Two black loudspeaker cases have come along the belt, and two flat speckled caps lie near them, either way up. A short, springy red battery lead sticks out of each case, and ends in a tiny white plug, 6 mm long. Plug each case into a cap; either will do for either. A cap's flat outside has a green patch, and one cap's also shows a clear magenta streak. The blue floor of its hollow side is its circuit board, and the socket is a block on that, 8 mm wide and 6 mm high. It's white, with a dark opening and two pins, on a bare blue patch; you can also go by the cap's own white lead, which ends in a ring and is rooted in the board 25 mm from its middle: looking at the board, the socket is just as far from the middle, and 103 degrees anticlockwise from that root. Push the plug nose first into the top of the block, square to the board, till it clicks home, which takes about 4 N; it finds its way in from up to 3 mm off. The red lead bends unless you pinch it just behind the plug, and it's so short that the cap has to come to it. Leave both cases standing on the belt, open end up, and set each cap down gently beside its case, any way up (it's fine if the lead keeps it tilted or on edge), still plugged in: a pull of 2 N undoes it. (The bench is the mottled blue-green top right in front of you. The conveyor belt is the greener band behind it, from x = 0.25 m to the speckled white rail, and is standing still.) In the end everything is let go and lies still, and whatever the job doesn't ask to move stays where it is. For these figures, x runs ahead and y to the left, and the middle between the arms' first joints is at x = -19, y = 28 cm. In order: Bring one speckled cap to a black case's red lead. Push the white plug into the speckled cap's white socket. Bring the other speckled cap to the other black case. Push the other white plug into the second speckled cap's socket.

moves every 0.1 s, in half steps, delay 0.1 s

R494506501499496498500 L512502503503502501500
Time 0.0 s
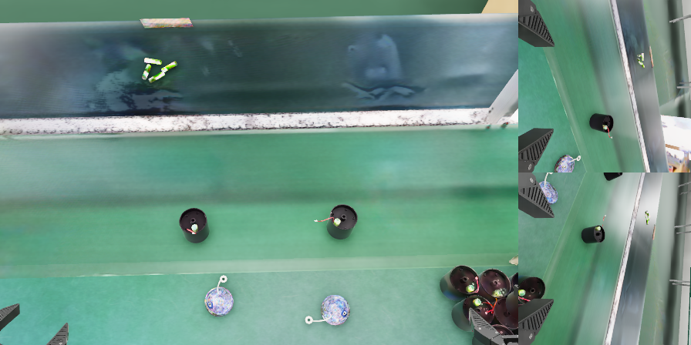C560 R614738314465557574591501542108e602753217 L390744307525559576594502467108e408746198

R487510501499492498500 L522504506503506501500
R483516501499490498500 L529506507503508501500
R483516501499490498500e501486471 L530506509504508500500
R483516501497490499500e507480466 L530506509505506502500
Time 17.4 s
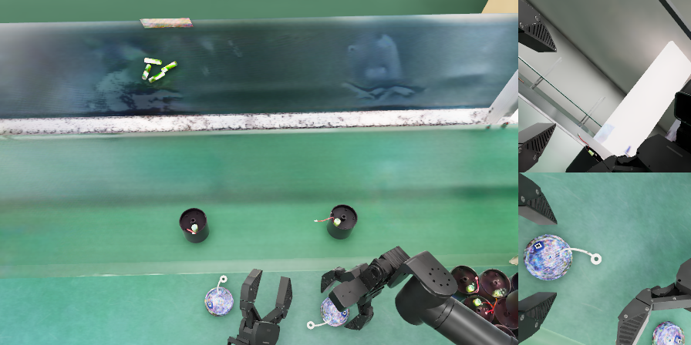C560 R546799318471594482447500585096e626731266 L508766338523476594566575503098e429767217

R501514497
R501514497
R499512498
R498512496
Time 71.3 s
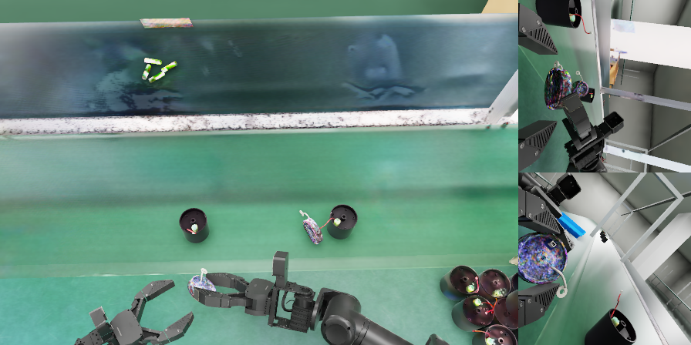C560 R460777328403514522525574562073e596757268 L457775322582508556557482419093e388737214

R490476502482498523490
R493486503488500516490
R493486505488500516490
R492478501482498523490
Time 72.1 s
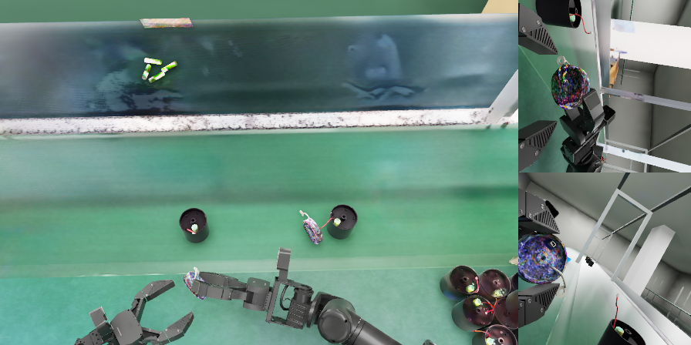C560 R458770329402495520505587548073e592760266 L457775322582508556557482419093e388737214

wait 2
L506498504
L512496508
L515496509501502502500
L513498510
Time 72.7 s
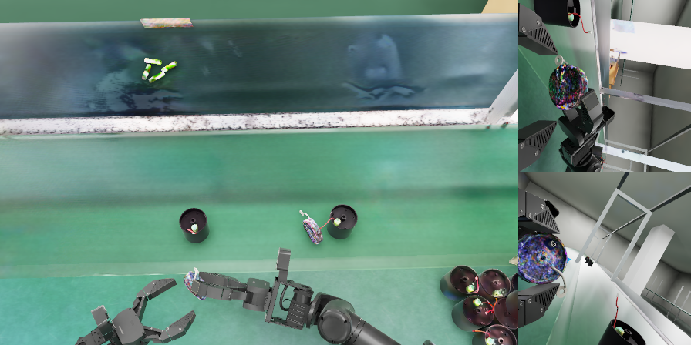C560 R458770329402495520505588548073e592760266 L459775323583508556556482419093e388738215

L511498510
L509498505
L509498505
L509498505
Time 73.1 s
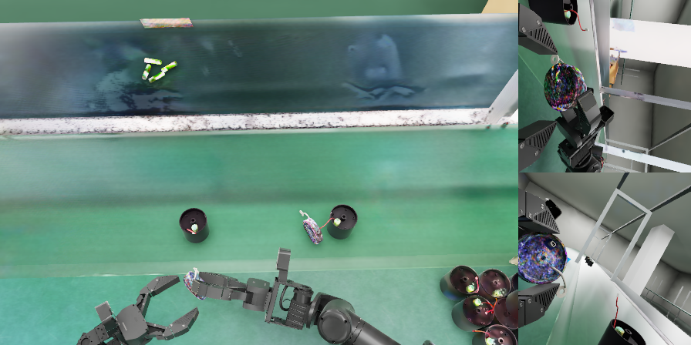C560 R458770329402495520505588548073e592760266 L460774325583508556556483419093e388738216

L509498505
L509500505
L509500505
L507498506500502500500
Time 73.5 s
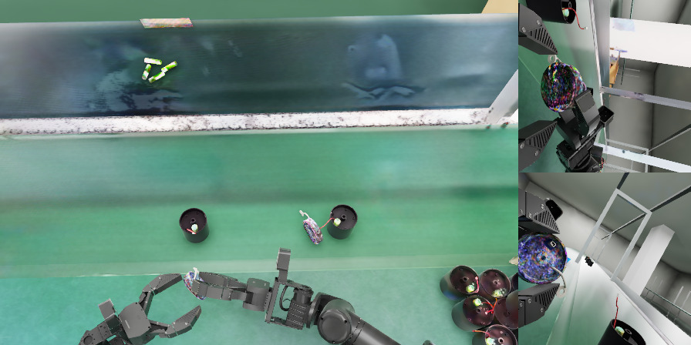C560 R458770329402495520505588548073e592760266 L462774326583508556556483419093e388739217

L506498504
L503500503
L505500502
L506500504
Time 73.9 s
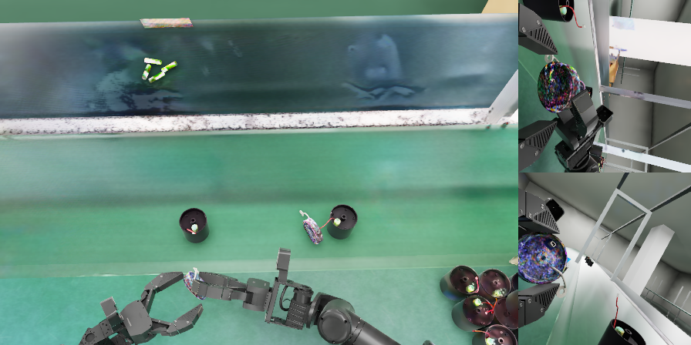C560 R458770329402495520505588548073e592760266 L463774327583508555555483419093e388739218

L506500504
L505500502
hold
L503500503500500500493
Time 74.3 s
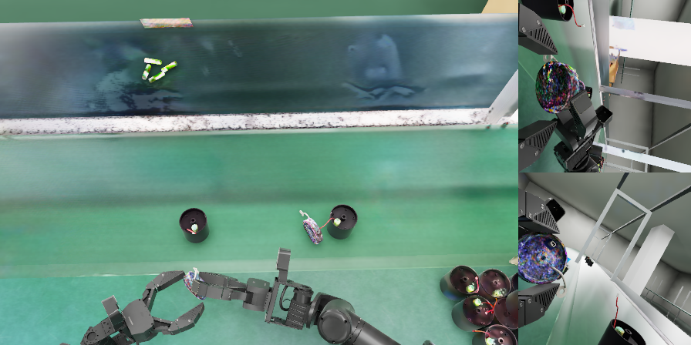C560 R458770329402495520505588548073e592760266 L463773327583508555555483419093e388740218

L504498505500500500493
L504498505500500500494
L505498502
L505500502
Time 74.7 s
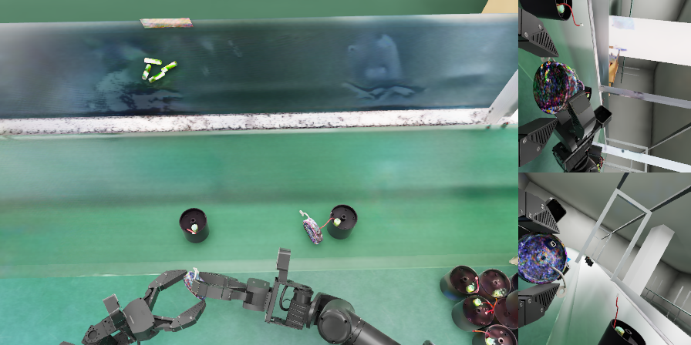C560 R458770329402495520505588548073e592760266 L464773328583507555555483418086e389740219

L503500501500500500474
L500500500500500500474
L500500500500500500480
L502500499500502500486
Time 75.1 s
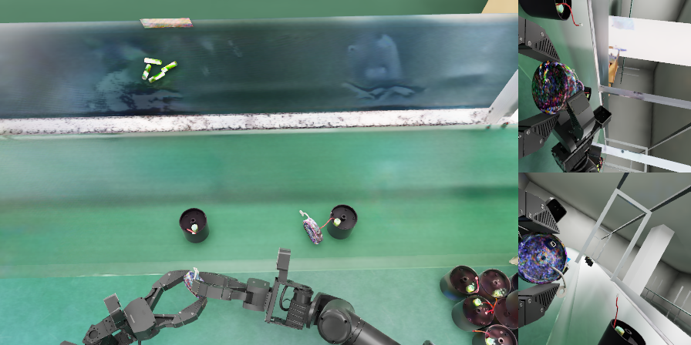C560 R458770329402495520505588548073e592760266 L464773328583507555555483419075e389740219

L502500499500500500486
L502500499500500500486
hold
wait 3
R499500498500498500518
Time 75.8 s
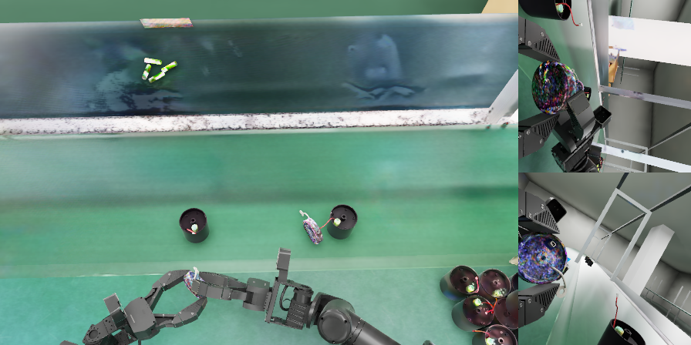C560 R458770329402495520506588548073e592760266 L464773328583507555555483418075e389740219

R499500498500498500518
R500500500500500500514
R501502502500500500506
hold
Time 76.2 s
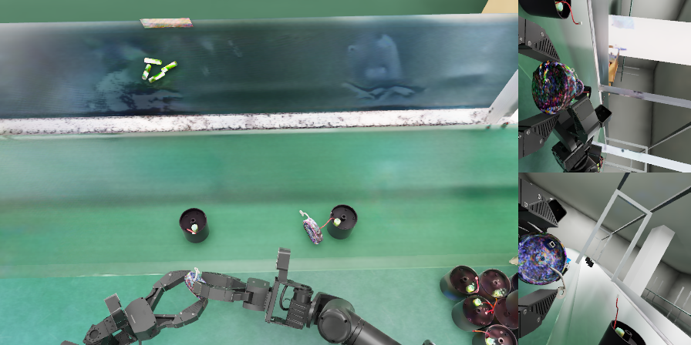C560 R458770329402495519505588548089e592760266 L465773328583507555555483418075e389740219

hold
hold
hold
R512498501
R524496505
